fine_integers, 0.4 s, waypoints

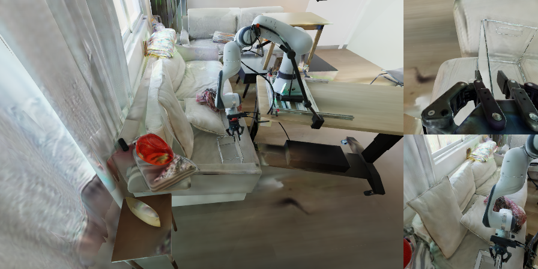R 283 332 136, -30 74 -59, 95 29 -13, 32. Camera 385 1268 1098, 12 -70 -71, -99 -17 0
28285,33167,13580,-14067,-17764,-5613,3152

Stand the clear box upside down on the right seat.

28218,33266,13316,-14041,-17879,-5510,0
